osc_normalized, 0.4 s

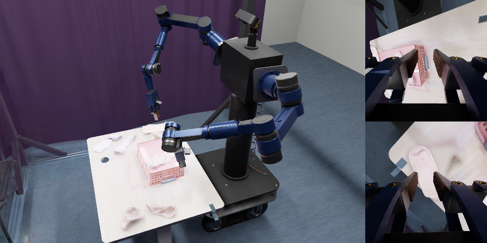R 381 -335 90, -13 19 -97, 67 74 6, 29. L 415 240 188, -24 -33 -91, 11 93 -36, 29. Camera 774 1242 1159, -28 -78 -56, -94 34 0

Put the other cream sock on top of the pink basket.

[0.119, -0.174, 0.147, -0.153, -0.245, 0.549, 0.20, 0.000, 0.000, 0.000, 0.000, 0.000, 0.000, 0.20]
